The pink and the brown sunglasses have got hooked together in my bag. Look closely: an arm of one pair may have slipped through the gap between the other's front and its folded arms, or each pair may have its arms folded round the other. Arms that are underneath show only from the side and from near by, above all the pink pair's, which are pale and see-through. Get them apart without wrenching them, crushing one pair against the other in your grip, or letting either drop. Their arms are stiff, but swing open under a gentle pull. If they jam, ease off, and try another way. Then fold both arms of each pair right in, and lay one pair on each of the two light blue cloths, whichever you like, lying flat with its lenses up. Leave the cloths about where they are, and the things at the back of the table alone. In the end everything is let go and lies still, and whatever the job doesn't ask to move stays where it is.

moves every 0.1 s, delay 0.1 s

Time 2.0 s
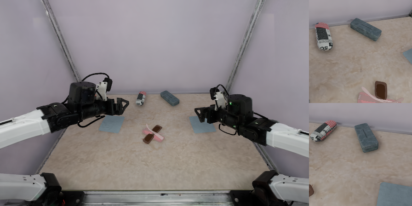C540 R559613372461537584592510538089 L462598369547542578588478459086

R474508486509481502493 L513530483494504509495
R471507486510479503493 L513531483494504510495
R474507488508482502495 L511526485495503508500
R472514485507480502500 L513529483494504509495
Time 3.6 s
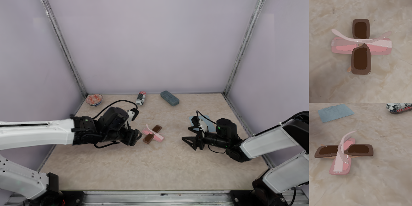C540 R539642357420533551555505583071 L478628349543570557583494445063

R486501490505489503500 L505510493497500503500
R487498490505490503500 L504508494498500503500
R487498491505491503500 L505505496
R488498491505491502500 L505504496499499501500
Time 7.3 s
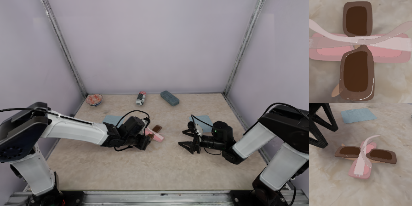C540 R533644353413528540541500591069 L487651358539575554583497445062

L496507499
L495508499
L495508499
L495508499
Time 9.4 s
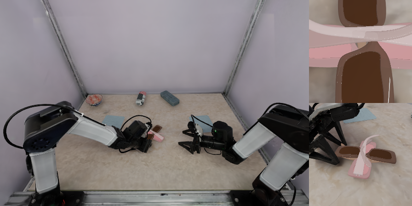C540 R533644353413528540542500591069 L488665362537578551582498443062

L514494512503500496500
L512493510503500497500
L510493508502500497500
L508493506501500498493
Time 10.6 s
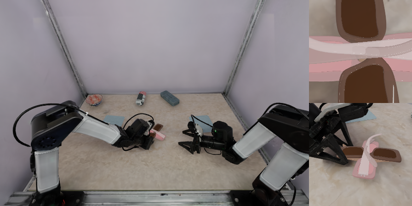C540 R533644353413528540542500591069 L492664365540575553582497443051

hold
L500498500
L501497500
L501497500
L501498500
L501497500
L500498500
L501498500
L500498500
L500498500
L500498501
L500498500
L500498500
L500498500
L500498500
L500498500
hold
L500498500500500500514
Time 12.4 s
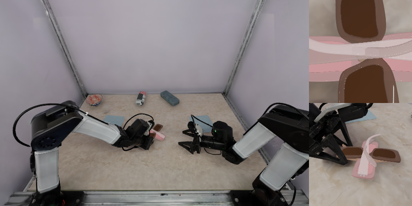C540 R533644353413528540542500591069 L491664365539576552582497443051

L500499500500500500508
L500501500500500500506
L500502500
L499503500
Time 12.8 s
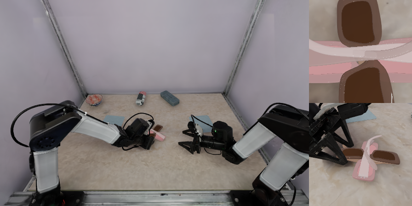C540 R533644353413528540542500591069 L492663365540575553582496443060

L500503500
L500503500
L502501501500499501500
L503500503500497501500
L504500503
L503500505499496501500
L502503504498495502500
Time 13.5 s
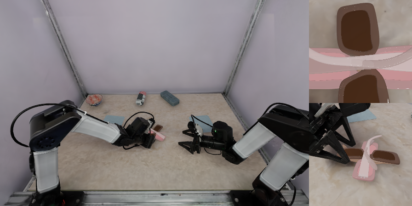C540 R533644353413528540542500591069 L493661366541574554582496443060

L501506502498495503500
L499508500498496503500
L497512498497497504500
L495515497497498504493
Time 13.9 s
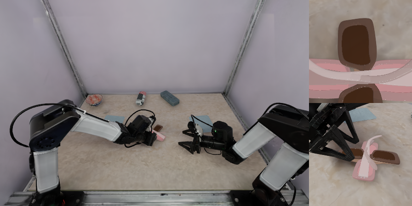C540 R533644353413528540542500591069 L495658368541572555583495445060

L495514498497498504493
L496514498498498504486
L497512498498498504486
L498508498498499503486
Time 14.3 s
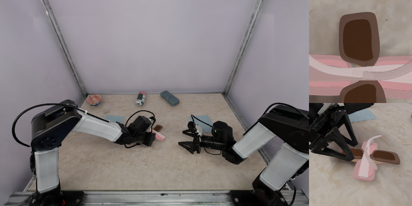C540 R533644353413528540542500591069 L494661368539574555584496446047

L499504499499499501486
L498504499499500501486
L498504499499500501486
L498504499499500501493
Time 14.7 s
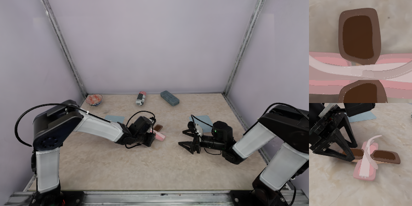C540 R533644353413528540542500591069 L494661368538574555585496447042

L498504498499500501493
L498504499499500501493
L498504499
L498503499
L498503499
L498503499
L498503499
L498503499
L498503499
L498503498
L499503498
L499503498
L498503499
L498503499
L498503499
L499503498
L499503498
L499502498
L498502499
L498503499500500501514
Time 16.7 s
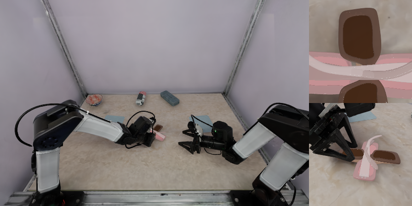C540 R533644353413528540542500591069 L494661368538575555585496447041

L498503499500500501511
L500503500500500501507
L505492504502500497500
L508487506503500495500
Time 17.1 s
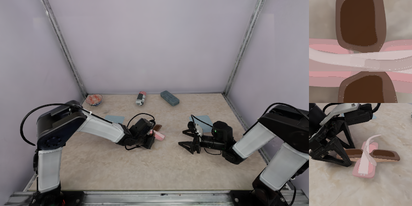C540 R533644353413528540542500591069 L492665367534578553585499448052

L508488507503500495500
L509488507503501495500
L509488506503501495500
L510488506503501495500
L510488505503501495500
L510488505503501495500
L510488505503501495500
L510488505503501495500
L509488505503501496500
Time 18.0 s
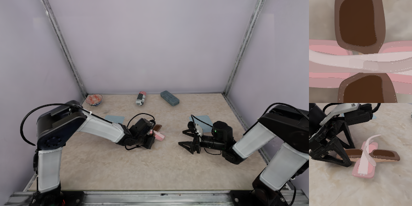C540 R533644353413528540542500591069 L493665366535578553585498447052

L507489505503500497500
L505490505503500497500
L504492505502500498500
L502493504
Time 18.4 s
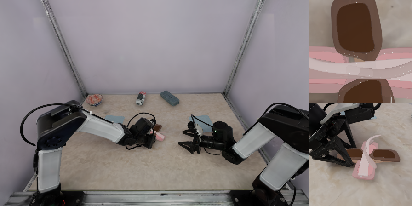C540 R533644353413528540542500591069 L494664367537576553585497447052

L501495502
L500496501
L499498501
L499498500
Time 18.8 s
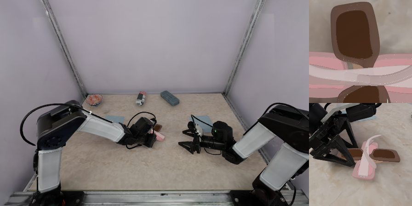C540 R533644353413528540542500591069 L495663368537575554584496447052

L499498500
L499498500
L499498500
hold
hold
L499498500
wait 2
L499499500500499500493
L499499500500499500493
L499500500500499500486
L500500500500500500486
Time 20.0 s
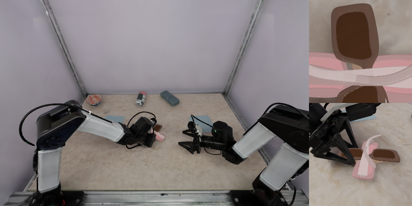C540 R533644353413528540542500591069 L495663368537575554584496446045

L500500500500500500486
L500500500500500500486
L500500500500500500493
L500500500500500500493
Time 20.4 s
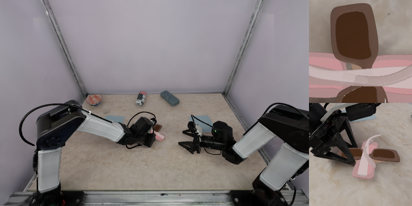C540 R533644353413528540542500591069 L495663368537575554584497446043

L500500500500500500493
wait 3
R497491504501499502500 L500488500
R494483507502499504500 L500475500
R491475509504498506500 L500466500
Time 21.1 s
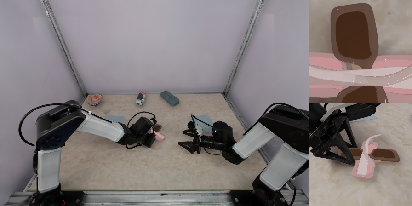C540 R533644353413528540542500591069 L494662367537576554584497446043

R487466513506498508500 L503460502
R485459514507498510500 L502461502498499494490
R485457514507498511500 L500467501495498491490
R485456512506497511500 L498469501491496487490
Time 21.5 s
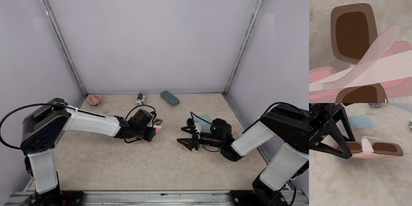C540 R531639357412523541542499591069 L495649368540574554584494447043

R484455511507497511500 L499467502489495483490
R484453511507496512500 L502465503488495479490
R484453510508496512500 L504464502488495478490
R484452510508496512500 L505465501488495477490
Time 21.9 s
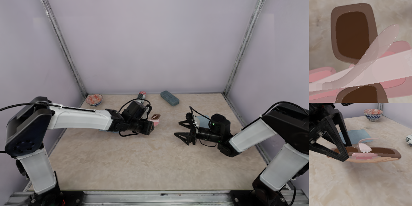C540 R528633360410517540541498591069 L493640369547572551585479452043

R485452510508497512500 L506466500487496477490
R485452510508497512500 L507466500487496476490
R485452510508497512500 L506465501487496476490
R485453510508497512500 L507464501488496475490
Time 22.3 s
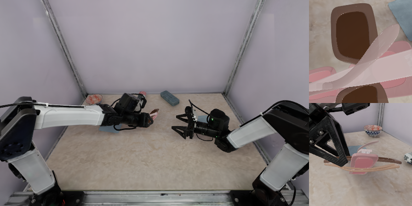C540 R524624363409508540540496592069 L492631370558567546581458460043

R485454510508497511500 L508462502488496475490
R486457510507496511500 L508461502489496474490
R486459510506496510500 L508460503489497474490
R486461510506497510500 L508458504489497474490
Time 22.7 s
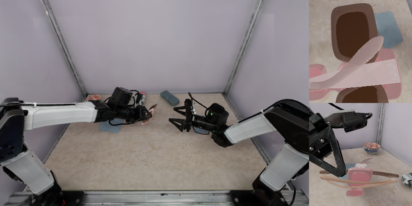C540 R520614366408498539539493592069 L492622370568560543573438471043

R487461510506497510500 L508458503490497474490
R490469506505497508500 L509468502493498480490
R493477504503498506500 L510478501496500485490
R496484501502498505500 L509487501498501491490
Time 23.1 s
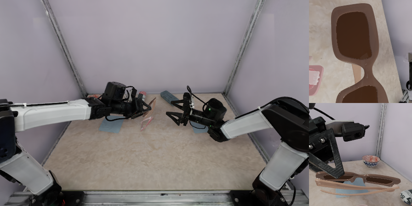C540 R517607369408491537538492592069 L492613371576550542561423481043

R497486500502498504500 L507493501499501494490
R497486500502498504500 L506495502500501495490
R497487500502498503500 L505495502500501496490
R497488500502499503500 L505496502501501496490
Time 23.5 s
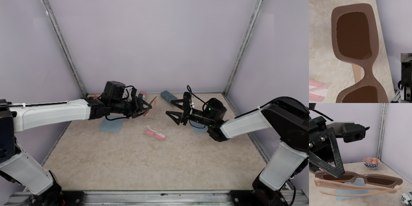C540 R517606369407489536537492592069 L493611371578547541558420482043

R498492500 L503499502
R499496500 L502501502
L501504501
L500507500
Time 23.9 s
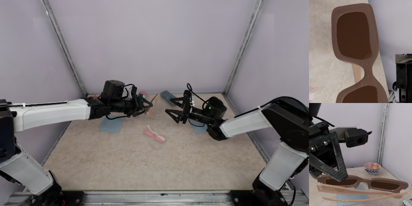C540 R516603369407486535536492593069 L494608372580543541554418480043

L500508500
L500508500
L499508500
L499507500
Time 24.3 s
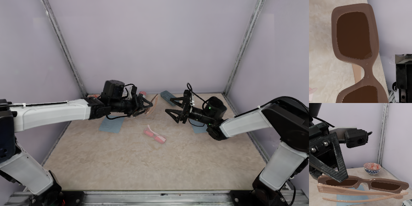C540 R516603369407486535536492593069 L494609372580543541554418480043

L499505499
L499504499
L499504499
R503508497497502496500 L486511503501502505490
R507515494495503493500 L473517507504505508490
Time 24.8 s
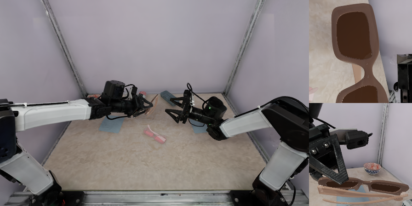C540 R516603369407486535536492593068 L494609372580544541554418480043

R510522490493504489500 L462524510506507511490
R510518489495503491500 L469519505506508510490
R511522488494504490500 L472516500507510510490
R511527489493505488500 L472514498508513510490
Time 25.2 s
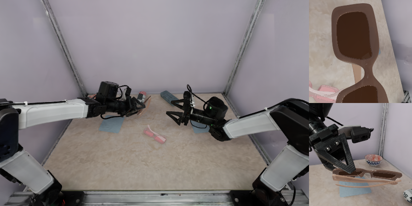C540 R518605367407493536537494593068 L484616377577549541561424478043

R513534487491506486500 L465517500509513511490
R512527489493506488500 L471513500507510509490
R513527489493506488500 L472514498508511509490
R514530489493506487500 L472514497508513510490
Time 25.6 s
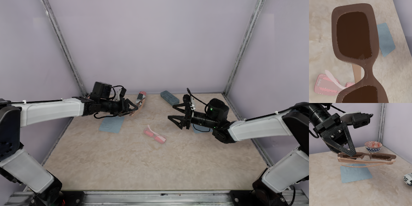C540 R520610364408505540540497592068 L473621381575553540566432468043

R515535486492506485500 L466519499509514511490
R513529488494505488500 L471515499507511509490
R513530488493505487500 L472518498506512509490
R515532488493505487500 L473522497506514510490
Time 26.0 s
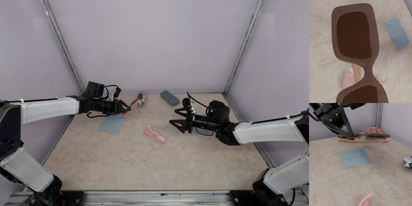C540 R522615362411514542542498591068 L463624384573556539568440459043

R517535485491506485500 L467526499506515512490
R515529487493505488500 L473521499504512509490
R515530487493505487500 L474518498505512509490
R515533487493505486500 L475515500507514509490
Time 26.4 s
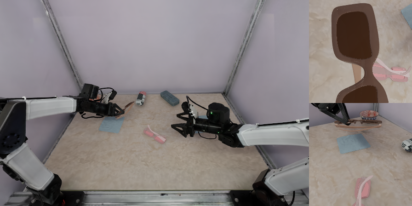C540 R524620359414525544546500589068 L453631385570562537571448452043

R517537484492505485500 L469516503508514510490
R515531486494504487500 L475512503506512508490
R517530486493504487500 L476509504507512508490
R517531486493505487500 L476507505509514508490
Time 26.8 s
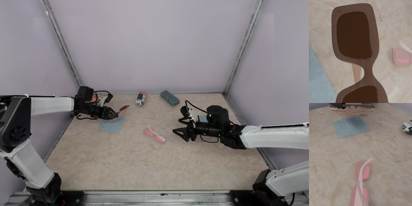C540 R526626357419536545549501587068 L443638387566567534572458444043

R518533484492505485500 L470509507510515509490
R516528486494504488500 L475507506507512507490
R514523490496503491500 L477510504507512507490
R512517493498502494500 L479512503508514508490
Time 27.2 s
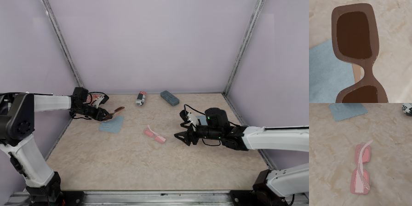C540 R528631354424546545552502585068 L433643390563570534570468436043

R510514494499501495500 L477514505508513508490
R508512494499500496500 L480521504506510506490
R508511494499500496500 L488522502503508503490
R506508495 L497519501502506501490
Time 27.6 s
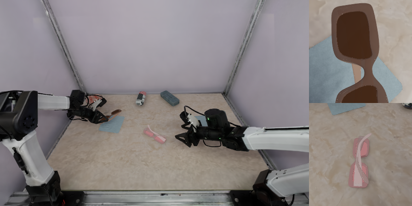C540 R530633353426549545553502585068 L426650392560573533567477429043

R504505497 L500518500502505500490
R502501499 L502516499502504499490
L502516497501503499490
L503512496500503499490
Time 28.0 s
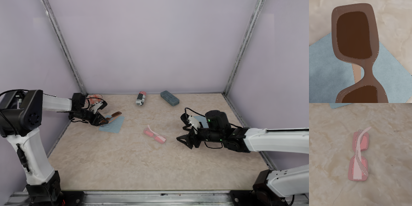C540 R531635352427551545553501585068 L425655393560573533565480427043

L503510495
L503508496
L503509495
L503511494498502498490
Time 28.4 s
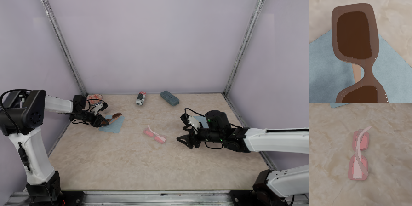C540 R531635352427551545553500585068 L425658394560573534565481426043

L503512493498502498490
L503511493498502498490
L503507493498502498490
L503505493498502498490
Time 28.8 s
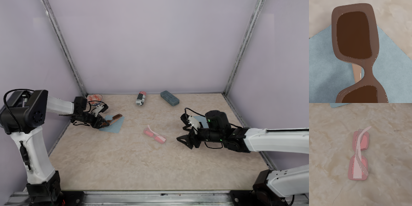C540 R531635352427551545553500585068 L425661393560573534565481426043

L503503493498502498490
L503502493498502498490
L503503492498502498490
L503503492498502498490
